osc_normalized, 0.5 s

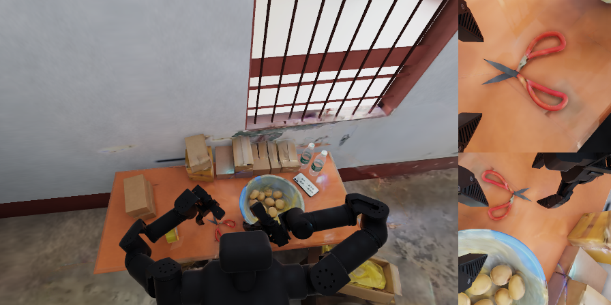R 301 -77 186, 48 33 -81, 56 -83 0, 66. L 374 132 64, 2 -5 -100, -68 73 -5, 91. Camera -80 41 1336, 56 -3 -83, -7 -100 -1

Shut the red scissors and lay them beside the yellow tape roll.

[0.027, -0.174, 0.035, 0.027, -0.057, 0.019, -0.28, -0.017, -0.082, -0.104, 0.039, 0.012, -0.044, -0.69]
